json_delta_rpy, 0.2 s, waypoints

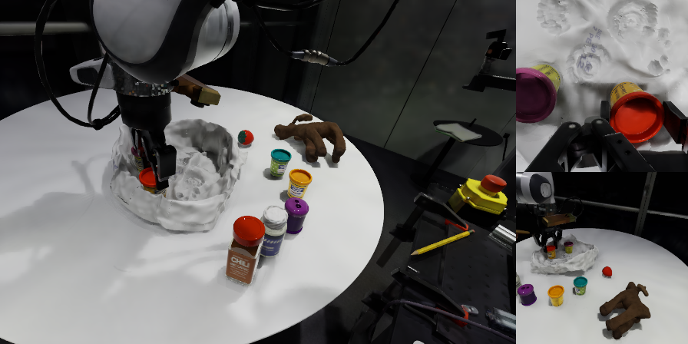R 635 280 54, -1 -1 -100, -99 17 1, 50. Camera 278 477 366, 45 -68 -58, -77 -63 14

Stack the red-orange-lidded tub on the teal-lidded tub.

{"arm": {"position": {"x": -10.0, "y": -8.3, "z": 15.5}, "rotation": {"roll": 0.0, "pitch": -0.2, "yaw": -0.5}, "grip": 0.12}}
